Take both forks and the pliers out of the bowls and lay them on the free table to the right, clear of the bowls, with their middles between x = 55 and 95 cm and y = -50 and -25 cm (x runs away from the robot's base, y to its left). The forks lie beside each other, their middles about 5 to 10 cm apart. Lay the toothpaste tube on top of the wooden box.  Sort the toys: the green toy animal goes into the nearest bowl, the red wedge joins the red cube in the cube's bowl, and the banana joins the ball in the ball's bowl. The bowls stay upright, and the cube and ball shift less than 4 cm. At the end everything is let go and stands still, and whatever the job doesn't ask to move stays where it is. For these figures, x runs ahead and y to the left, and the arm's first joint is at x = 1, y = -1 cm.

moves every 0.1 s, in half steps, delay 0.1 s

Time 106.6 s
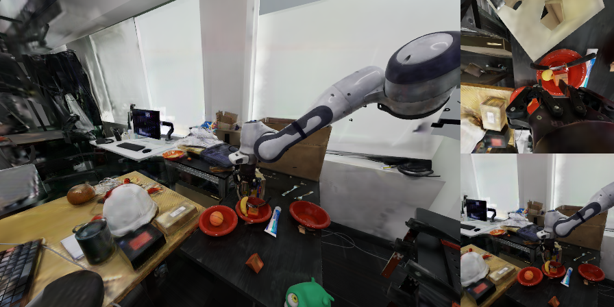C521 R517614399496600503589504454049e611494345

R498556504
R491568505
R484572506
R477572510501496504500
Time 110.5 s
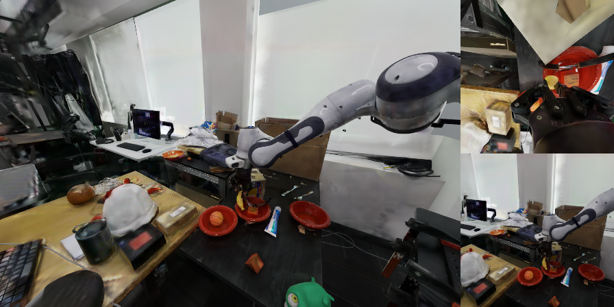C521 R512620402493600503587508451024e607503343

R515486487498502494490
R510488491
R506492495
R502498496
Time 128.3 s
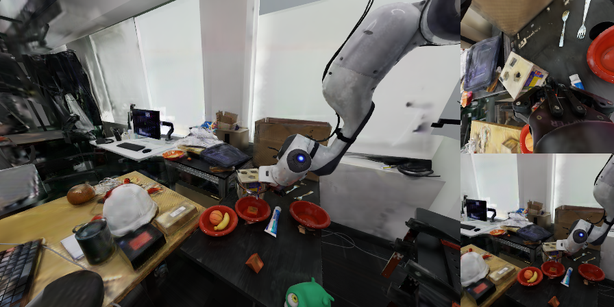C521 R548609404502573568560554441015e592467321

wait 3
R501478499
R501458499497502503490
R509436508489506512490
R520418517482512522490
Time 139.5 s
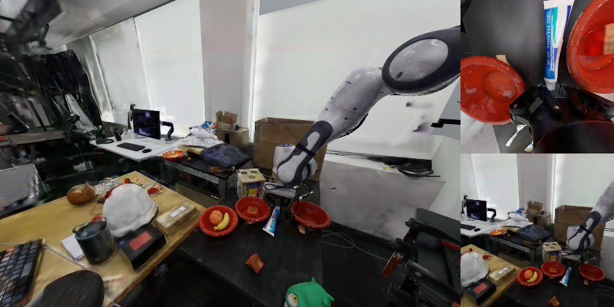C521 R560640397500600493413503549031e605486341

R517420483499500499490
R517428483
R518442481
R521458479
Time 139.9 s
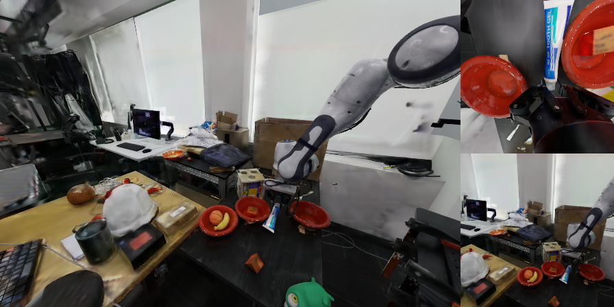C521 R559634397499600494413502549031e606482340

R521470479
R518476481
R515482487
R510490491
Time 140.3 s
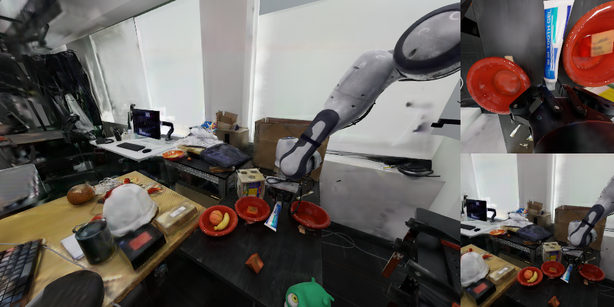C521 R561631396500600494413503549031e606478339

R504496496
hold
R497504503
R497506503
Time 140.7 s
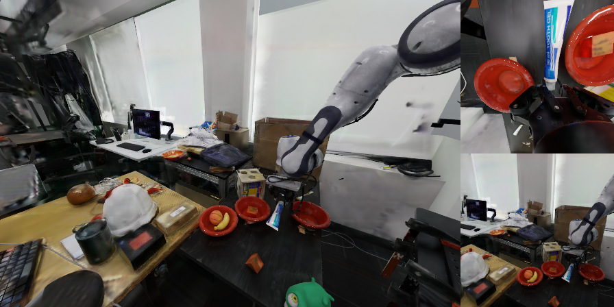C521 R562629394500600493413504550031e607476338

R496506504
R496506504
R496506504
R497506505
R497506505
R497506505
R498506504
R497506503
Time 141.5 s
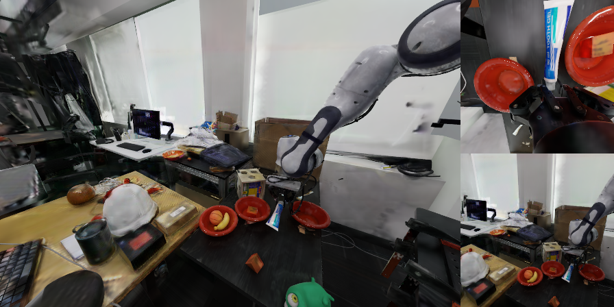C521 R562629394500600493413504549031e606476338

R499506501
R499504501
hold
hold
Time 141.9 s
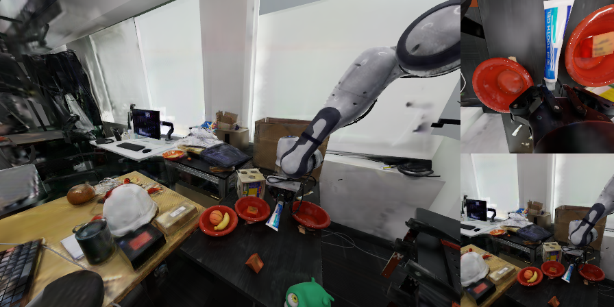C521 R562630395500600493413504549031e606477339

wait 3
R500478506500504500490
R499458511500506500490
R494424529500526500490
R487392543501546501490
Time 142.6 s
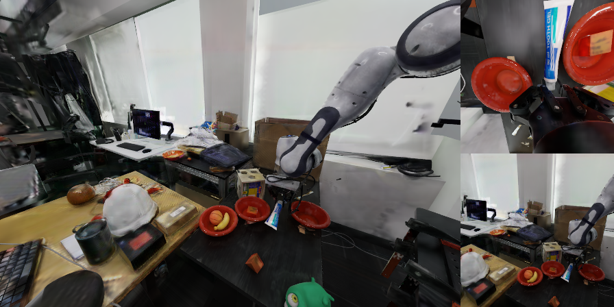C521 R561629396500600493414503551031e606476338

R478370560503570500490
R471358566503588500490
R463366573503598500490
R458376580501602501490
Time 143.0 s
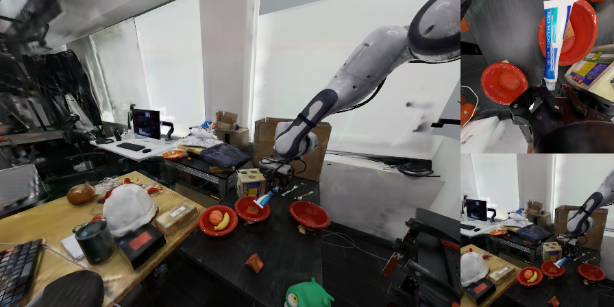C521 R557612406496600495434501576031e607470336

R456404592500602500490
R454426605500600500490
R456466611500586500490
R456502614500570500490
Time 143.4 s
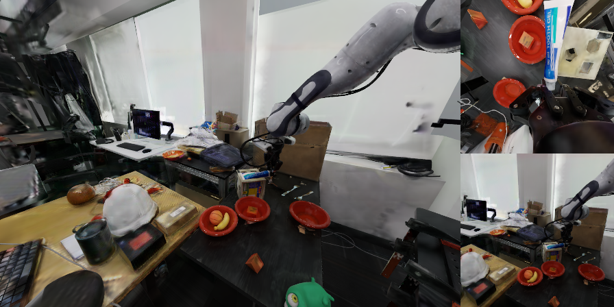C521 R550595419493600497477501597031e604468333

R467540593500548500490
R477564577501532499490
R487572554501520499490
R493566544501514499490
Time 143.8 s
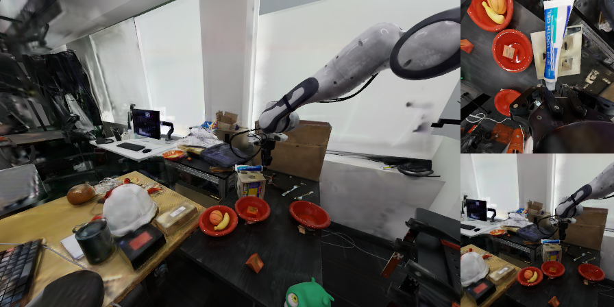C521 R545597430492600499498501600031e602480337

R498544531500510500490
R501522526500510500490
R503506521501510501515
R505498517501510501515
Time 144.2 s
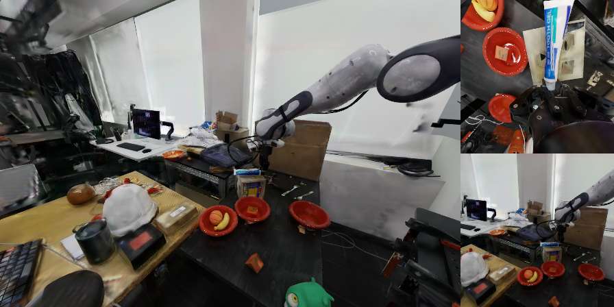C521 R544604433493600499500501600031e602489339

R508498515500510500515
R511500512500510500509
R511504509500508500500
R508506506
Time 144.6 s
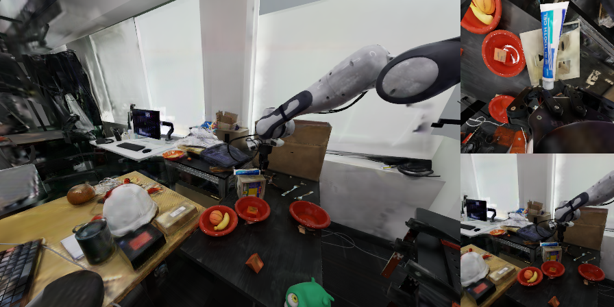C521 R544603434492600499502501600046e602490339

R504506502
R499504499
R496502498
R496500498
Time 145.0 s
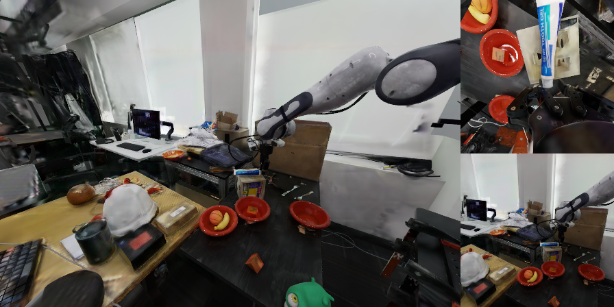C521 R545604435492600499505501600046e602490340

R496498498
hold
hold
hold
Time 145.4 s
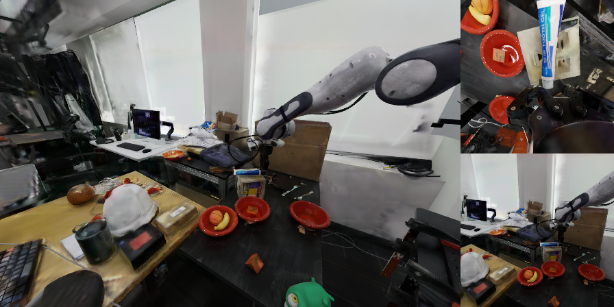C521 R544604434492600499504501600046e602490339

hold
hold
R501486499
R503472497
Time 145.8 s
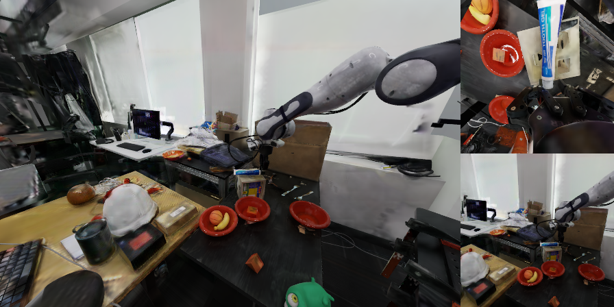C521 R544604435492600500504501600046e602490339

R504454489
R505438482499498499500
R503438446499490499500
R501444414499480496500
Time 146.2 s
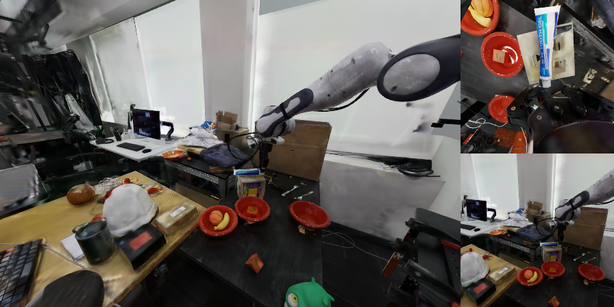C521 R544600436492600501504499600046e602487339

R494466369502454496500
R489484336503430495500
R491500321505408493500
R498510320505396490500
